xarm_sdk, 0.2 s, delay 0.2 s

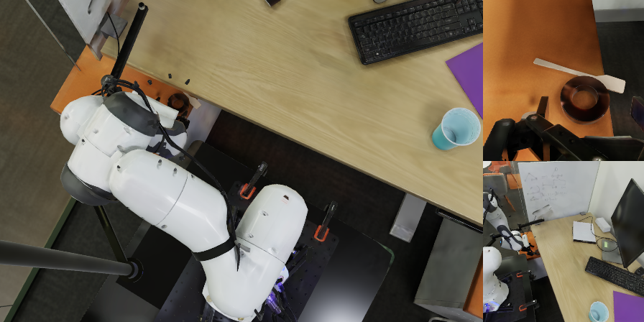R 434 -282 600, 8 -74 -67, -100 -6 -5, 88. Camera -2 66 2156, 11 -19 -98, -87 -49 0
arm.set_servo_cartesian([433.7, -282.0, 599.8, -175.5, -48.1, -89.9])
arm.set_gripper_position(847)

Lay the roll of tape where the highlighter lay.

arm.set_servo_cartesian([435.0, -298.0, 577.5, -178.0, -49.4, -90.3])
arm.set_gripper_position(850)
